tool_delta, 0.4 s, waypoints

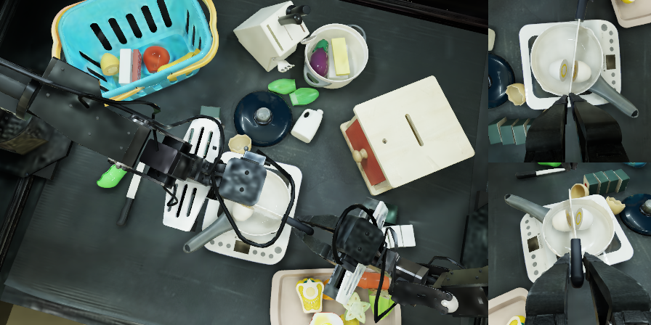R 87 622 21, -75 53 39, 48 2 88, 12. L -32 597 80, 43 90 -11, -26 0 -97, 0. Camera 733, -1 98 20, 100 1 0

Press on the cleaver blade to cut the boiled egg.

R505505500501501499488 L512503491500505500500
